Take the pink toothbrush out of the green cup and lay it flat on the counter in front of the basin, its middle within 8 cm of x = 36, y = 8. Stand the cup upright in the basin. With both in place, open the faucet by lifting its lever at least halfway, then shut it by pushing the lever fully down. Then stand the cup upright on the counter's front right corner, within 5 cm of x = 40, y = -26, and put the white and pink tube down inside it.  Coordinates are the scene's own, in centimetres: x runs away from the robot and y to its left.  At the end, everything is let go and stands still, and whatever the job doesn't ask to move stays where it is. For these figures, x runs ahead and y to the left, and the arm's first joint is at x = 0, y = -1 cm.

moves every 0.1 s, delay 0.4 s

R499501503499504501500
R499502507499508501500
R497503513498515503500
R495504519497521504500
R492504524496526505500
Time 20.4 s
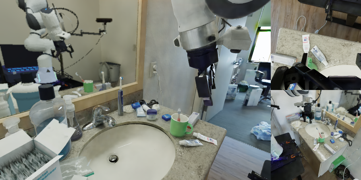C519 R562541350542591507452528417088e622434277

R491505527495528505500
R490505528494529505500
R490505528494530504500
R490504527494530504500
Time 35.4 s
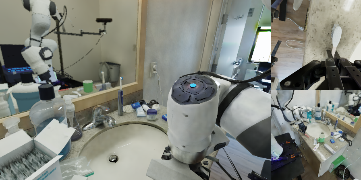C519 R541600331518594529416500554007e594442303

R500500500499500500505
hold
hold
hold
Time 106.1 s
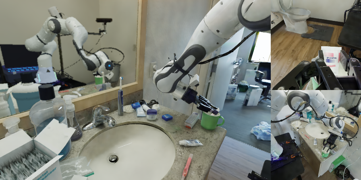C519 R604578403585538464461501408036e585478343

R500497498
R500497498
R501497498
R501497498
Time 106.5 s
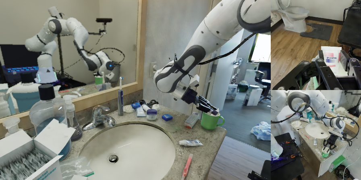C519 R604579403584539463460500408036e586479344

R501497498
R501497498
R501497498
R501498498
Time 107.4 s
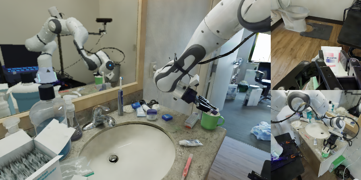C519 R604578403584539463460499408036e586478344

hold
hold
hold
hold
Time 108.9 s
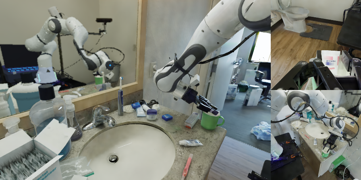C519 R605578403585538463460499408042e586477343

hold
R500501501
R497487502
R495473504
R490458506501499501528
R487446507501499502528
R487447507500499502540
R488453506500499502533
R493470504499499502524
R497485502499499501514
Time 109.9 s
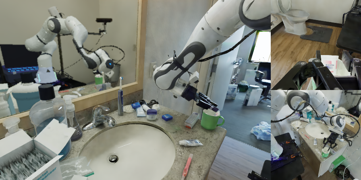C519 R602568404585537463460501408059e586475341

R500494502
R501498501
R501498502
R501499502
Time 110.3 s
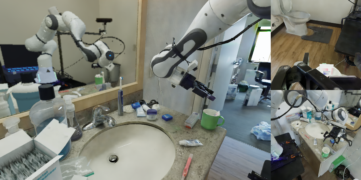C519 R599558405585538464460501408088e586472339

R501499502
hold
hold
hold
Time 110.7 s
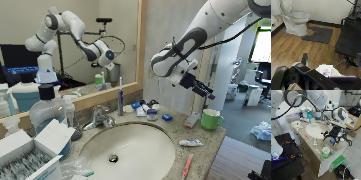C519 R600558405585538464461500408088e586472339

hold
hold
hold
hold
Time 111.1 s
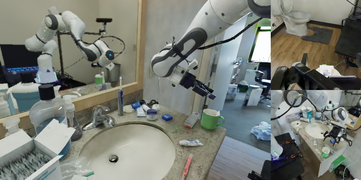C519 R600558405585538464461500408088e586472339

hold
hold
hold
hold
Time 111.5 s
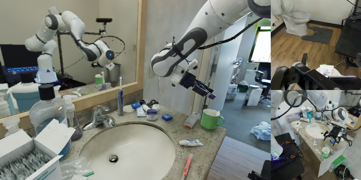C519 R600558405585538464461500408088e586472339

hold
hold
hold
hold
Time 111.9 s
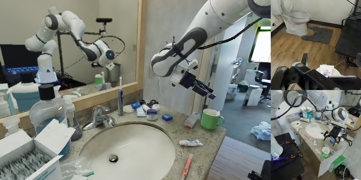C519 R600558405585538464461500408088e586472339

done
